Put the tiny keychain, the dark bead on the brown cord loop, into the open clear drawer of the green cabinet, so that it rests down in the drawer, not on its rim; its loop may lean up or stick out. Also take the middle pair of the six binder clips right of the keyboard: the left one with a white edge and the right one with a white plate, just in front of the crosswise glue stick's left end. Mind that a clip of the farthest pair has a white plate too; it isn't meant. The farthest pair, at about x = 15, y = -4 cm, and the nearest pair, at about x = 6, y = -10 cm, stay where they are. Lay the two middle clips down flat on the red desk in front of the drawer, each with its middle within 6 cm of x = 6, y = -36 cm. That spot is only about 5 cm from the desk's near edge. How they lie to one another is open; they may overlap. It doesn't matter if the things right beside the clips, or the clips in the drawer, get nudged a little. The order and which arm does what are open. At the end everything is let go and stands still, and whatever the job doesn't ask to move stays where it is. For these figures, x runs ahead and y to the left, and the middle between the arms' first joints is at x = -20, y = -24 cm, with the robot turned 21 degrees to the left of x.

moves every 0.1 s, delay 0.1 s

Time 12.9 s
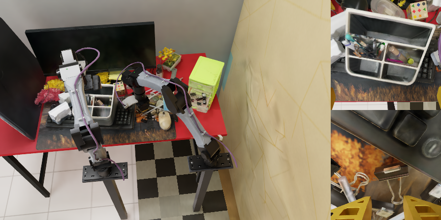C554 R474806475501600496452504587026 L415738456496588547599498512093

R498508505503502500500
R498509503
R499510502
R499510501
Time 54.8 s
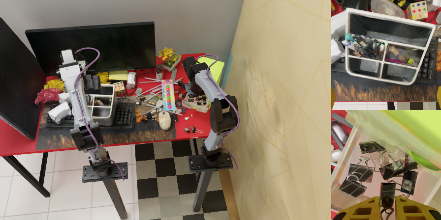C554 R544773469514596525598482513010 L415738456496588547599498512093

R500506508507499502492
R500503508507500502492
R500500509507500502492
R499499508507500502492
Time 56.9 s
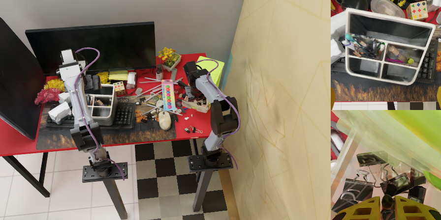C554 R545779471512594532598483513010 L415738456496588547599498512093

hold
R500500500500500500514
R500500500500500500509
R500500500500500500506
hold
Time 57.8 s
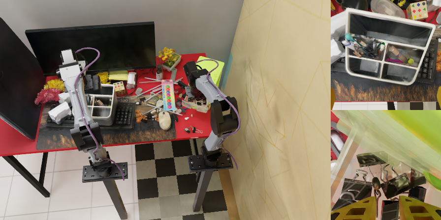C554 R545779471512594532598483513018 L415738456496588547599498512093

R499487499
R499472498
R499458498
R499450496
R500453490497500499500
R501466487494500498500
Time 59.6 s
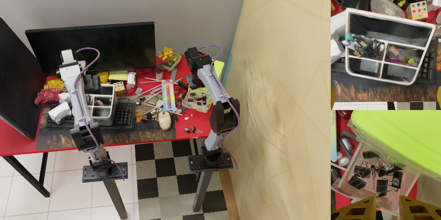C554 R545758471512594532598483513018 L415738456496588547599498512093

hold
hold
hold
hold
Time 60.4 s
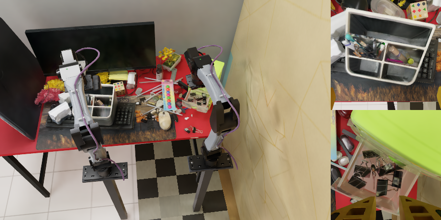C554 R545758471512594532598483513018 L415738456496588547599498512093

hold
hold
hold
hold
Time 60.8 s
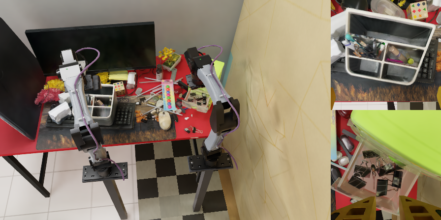C554 R545758471512594532598483513018 L415738456496588547599498512093

done
